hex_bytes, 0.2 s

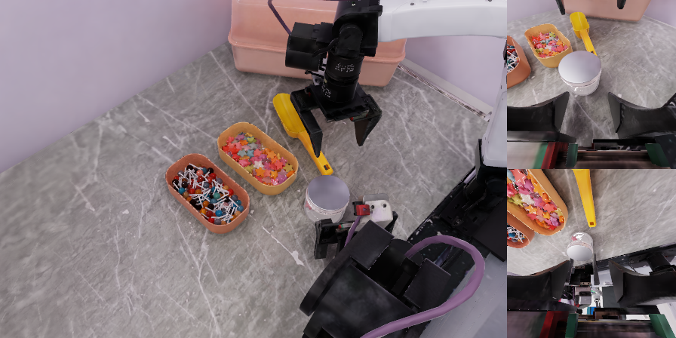R 160 607 494, 0 100 -2, 95 0 31, 85. L 170 708 377, -15 21 97, 99 2 15, 85. Camera 742, 0 81 58, 100 0 0

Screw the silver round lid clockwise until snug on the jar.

8058037FD8007F87F90008808197137F57977E3000
